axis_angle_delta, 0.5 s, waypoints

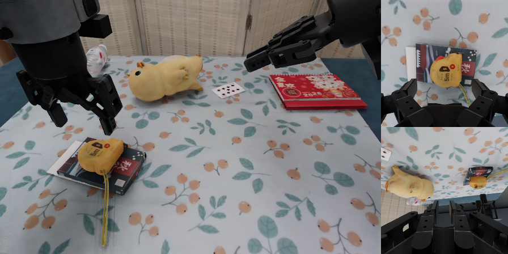R 456 -95 202, 27 77 -57, -94 35 2, 19. L 395 196 114, 1 1 -100, -23 -97 -1, 85. Camera 115 13 357, 75 1 -66, 0 -100 -1

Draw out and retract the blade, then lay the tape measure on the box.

right position: 0.0 0.0 0.0; gripper: 1.9
left position: -0.1 -0.1 2.3; rotation: -0.39 0.88 -0.27 0.5
